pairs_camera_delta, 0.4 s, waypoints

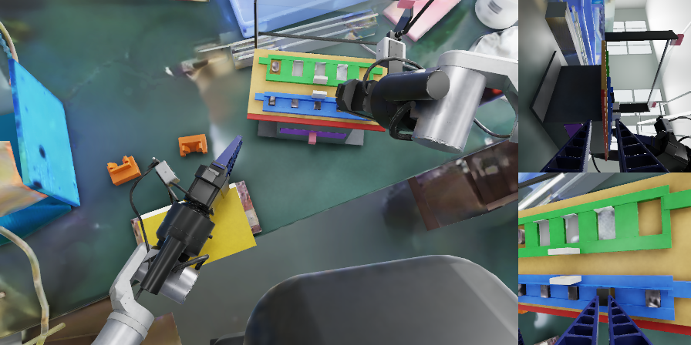R 161 -128 835, -30 -20 93, 92 21 34, 11. L -42 -59 852, 44 -87 21, 0 -24 -97, 27. Camera 919, 0 -24 -97

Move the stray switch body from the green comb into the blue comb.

R: position x=+0 y=+3 z=+5 rotation rx=+0.8 ry=+0.9 rz=-0.2 grip=-7 | L: position x=+0 y=+0 z=+0 rotation rx=+0.0 ry=+0.0 rz=-0.1 grip=+1
